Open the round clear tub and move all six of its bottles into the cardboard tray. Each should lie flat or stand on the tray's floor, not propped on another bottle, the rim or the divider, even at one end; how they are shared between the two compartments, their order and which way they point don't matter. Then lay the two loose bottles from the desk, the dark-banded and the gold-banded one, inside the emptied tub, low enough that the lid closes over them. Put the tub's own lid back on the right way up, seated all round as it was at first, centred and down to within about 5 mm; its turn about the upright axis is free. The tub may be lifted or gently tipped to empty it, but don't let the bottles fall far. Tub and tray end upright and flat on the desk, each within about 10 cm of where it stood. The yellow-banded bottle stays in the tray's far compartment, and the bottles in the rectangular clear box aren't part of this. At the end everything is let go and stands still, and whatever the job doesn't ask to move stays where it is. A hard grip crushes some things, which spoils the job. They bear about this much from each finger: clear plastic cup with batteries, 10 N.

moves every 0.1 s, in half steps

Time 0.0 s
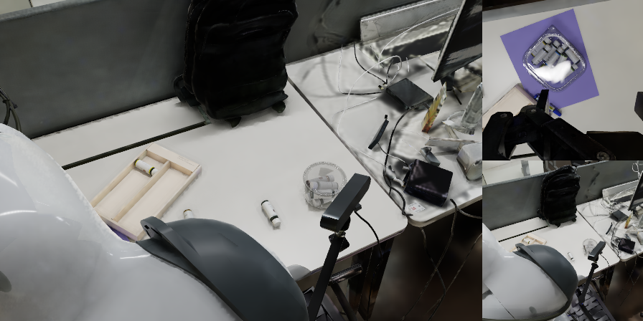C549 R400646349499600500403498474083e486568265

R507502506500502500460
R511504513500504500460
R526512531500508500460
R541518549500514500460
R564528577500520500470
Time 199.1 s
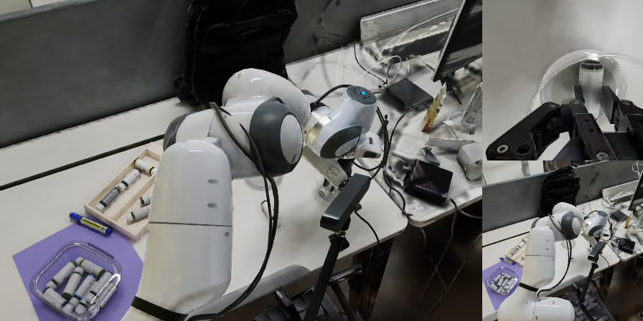C549 R565745440495600504440494580021e497619362

R500542487495496498500
R502542487495496498500
R502542487495498498500
R502542487495498498500
R502542487495498498500
R502542487495498498500
R502542487495498498491
R502542487495498498491
R502542487495498498491
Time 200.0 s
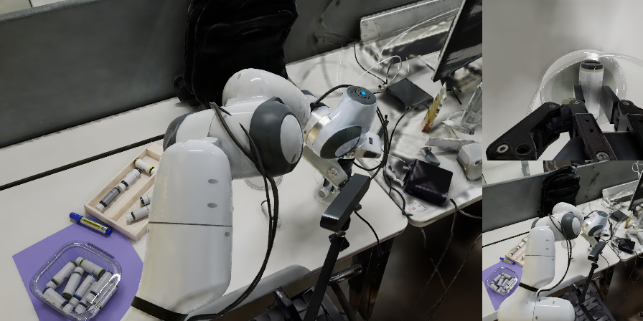C549 R565745440495600504440494580021e497619362

R502542487495498498490
R502542487495498498490
R502542487495498498490
R502542487495498498490
R502542487495498498490
R502542487495498498490
R502542487495498498490
R502542487495498498490
R502542487495498498490
R502542487495498498490
R502542487495498498490
R502542487495498498490
R502542487495498498490
R502540487495498498490
R500536487495498498490
R500532487495498498490
R500518489495498498490
R498506490495498498490
R498494490495498498490
R498480490495498498490
R497468491495498498490
R496454489495498498490
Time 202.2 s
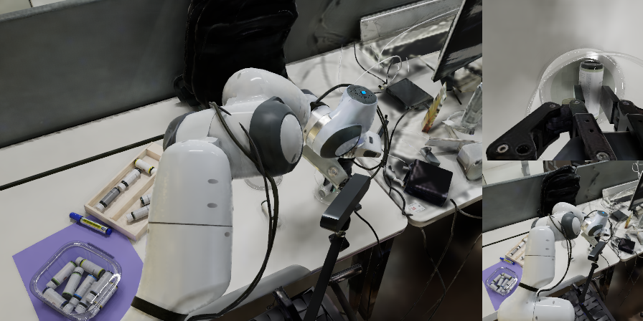C549 R565744440496600504440494580021e497617362

R496422484493498498490
R495394481493498498490
R496370476492498496490
R492358473492498496490
R483380470491500499490
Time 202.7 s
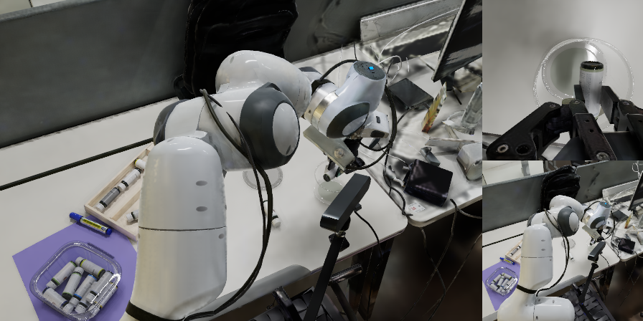C549 R565726441496600505439493579021e495609358

R474408471491500499490
R458448473490500497490
R444478474490500495490
R416494475489498493490
R401496479491496493490
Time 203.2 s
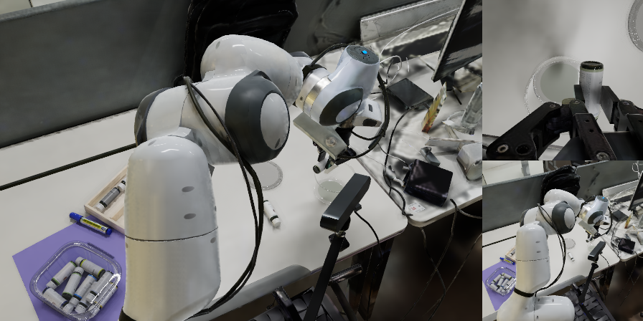C549 R555718439493600504437492577021e489600354

R376492481494494489490
R358486479494492489490
R332482478495490491490
R315480476497490491490
R297480474497488491490
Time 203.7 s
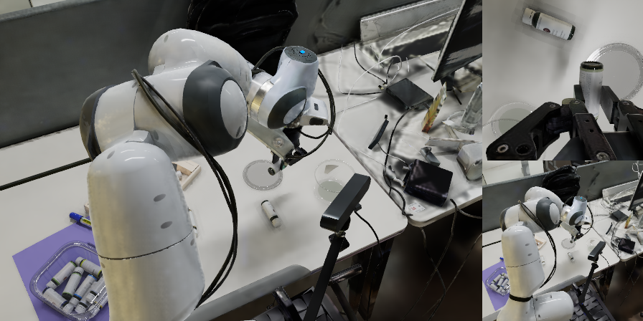C549 R523719439494600502431495572021e475594348

R284480475497488491490
R279480477498486490490
R277480479499486492490
R281482482499486492490
R284484485499486492490
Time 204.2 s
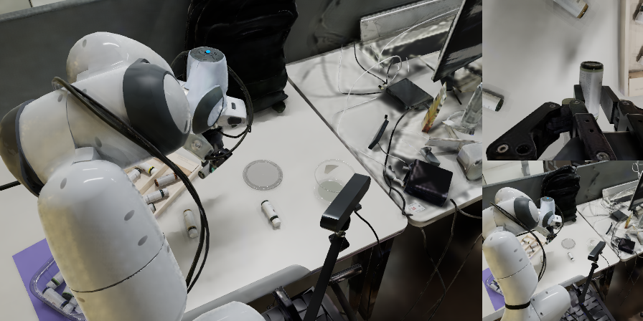C549 R481719436496600500424497565021e460588339

R297484491501488491490
R309486497501488491490
R332484502504490492490
R350484510504490492490
R376504517504492492490
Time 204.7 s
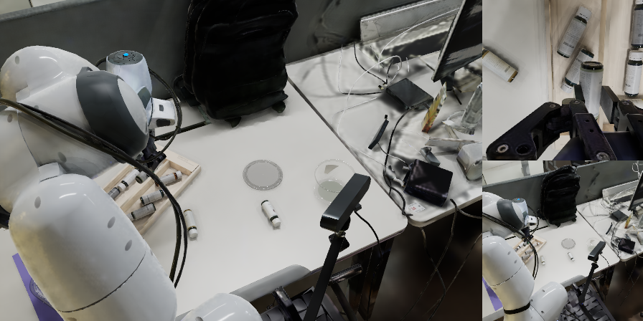C549 R438718432496600500418496557021e448589333

R394524519501494491490
R421560523500496489490
R439592526500498487490
R462594531502500487490
R474584535503500490490
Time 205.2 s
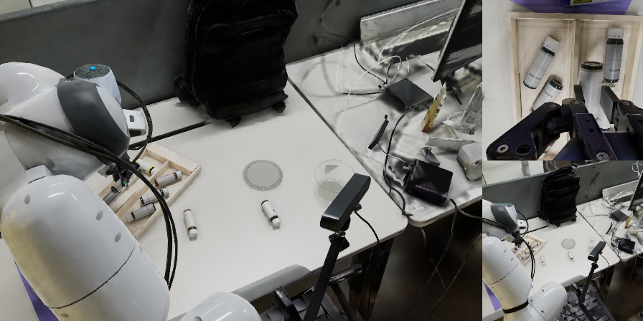C549 R423728430498600498415499553021e442594334

R485556535504502492490
R491528533505504496490
R493508532504504499490
R493500528504506499490
R493500526
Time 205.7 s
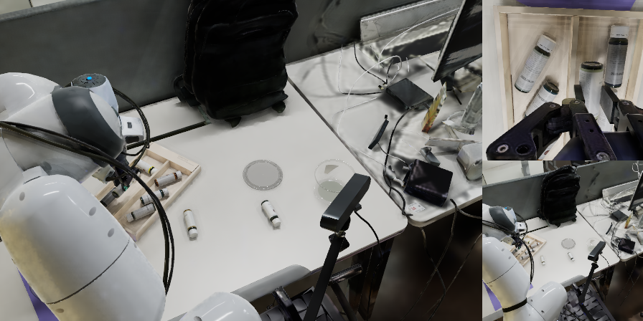C549 R423733431500600499414500552021e439599336

R496502525
R497504520
R501508515
R503508509
R504506505
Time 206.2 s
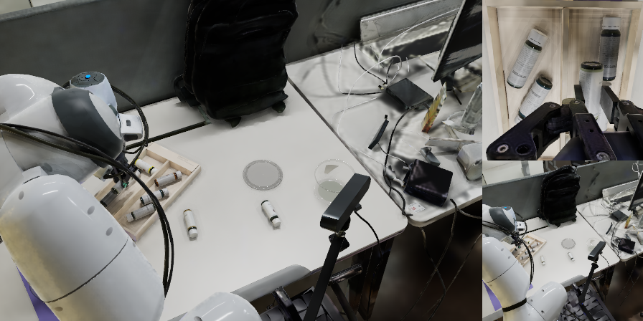C549 R422733434500600501416499554021e438600337

hold
hold
R500496494
R498494494
R498496494
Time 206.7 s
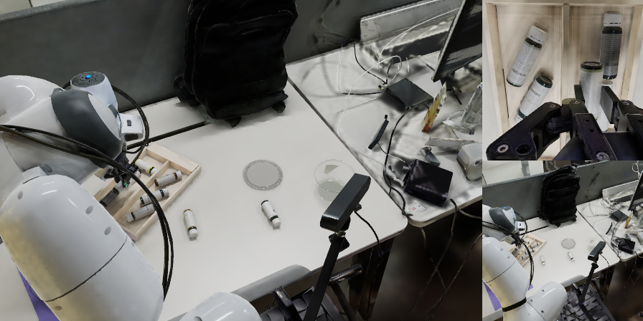C549 R422734435500600501416500554021e438601338

R498496494
R499496496
R499496496
R499496496
R499496496
R499496496
R501496496
R501496496
R501496496
R501498496
R501512497
R503528501
R503544503
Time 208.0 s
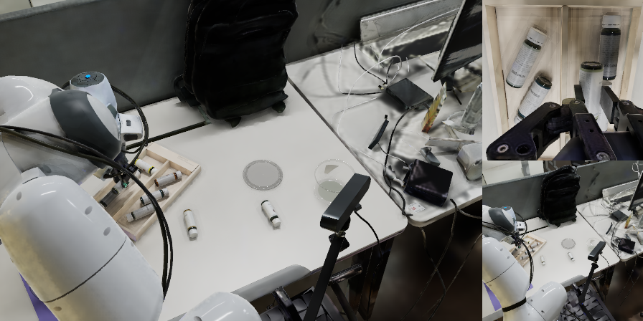C549 R422734435500600500416500555021e437601338

R505562507
R503564509
R502560512
R501550519
R497542522
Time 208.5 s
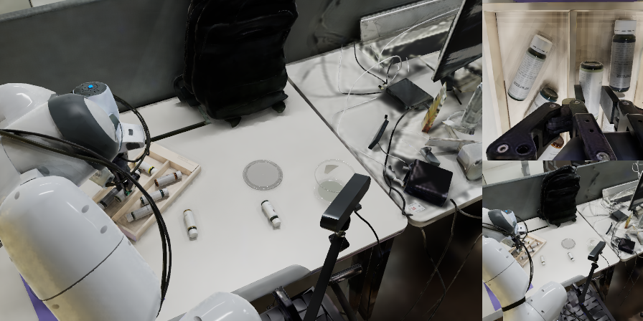C549 R423740433501600499417502556021e436604339

R496534525
R496530525503496503490
R496528525503496503490
R498526524503496503490
R497526522503496503490
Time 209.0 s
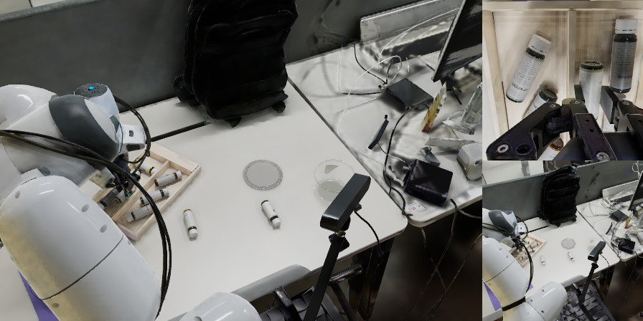C549 R423741433501600499417502556021e436605339

R497526522503496503490
R496526523503496503514
R499524520503496501506
R499516515503496501506
R499508509
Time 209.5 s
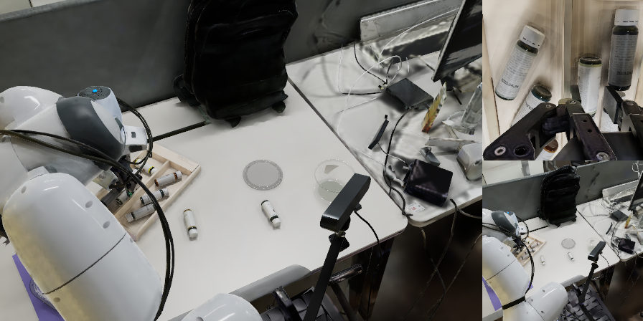C549 R423744436500600500416500554027e436608342

hold
R497496497
R498494494
R500496494
R500496494
R500496494
R500496494
R502482493
R502468493
R506432487500498500518
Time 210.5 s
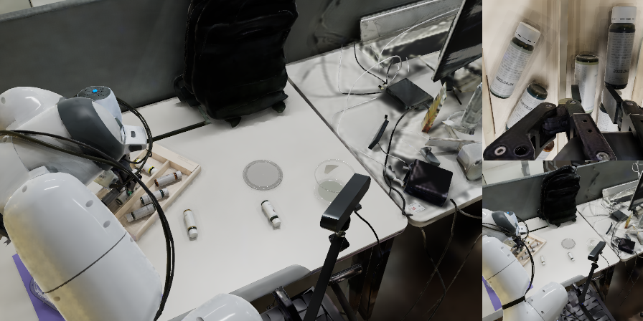C549 R422744436500600501416499554026e436608342

R512400481499496498517
R543382461497482497517
R572378440494470496505
R617404412494448496500
R651432394494430496500
